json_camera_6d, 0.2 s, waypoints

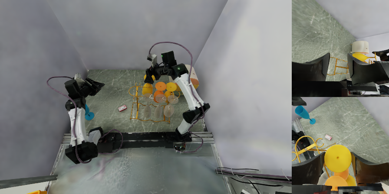R 17 -136 787, -79 -2 62, 47 -68 57, 75. L -318 -76 801, 26 -58 77, 66 -47 -58, 52. Camera 961, 4 -52 -85
{"right": {"position": [0.017, -0.136, 0.787], "rotation": [-0.404, -0.737, -0.542, 0.469, -0.675, 0.569], "gripper": 0.075}, "left": {"position": [-0.318, -0.076, 0.801], "rotation": [-0.703, -0.661, -0.262, 0.661, -0.472, -0.583], "gripper": 0.052}}

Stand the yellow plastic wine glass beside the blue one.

{"right": {"position": [0.019, -0.172, 0.799], "rotation": [-0.145, -0.914, -0.379, 0.651, -0.376, 0.660], "gripper": 0.060}, "left": {"position": [-0.282, -0.112, 0.799], "rotation": [-0.859, -0.511, -0.037, 0.351, -0.534, -0.770], "gripper": 0.060}}
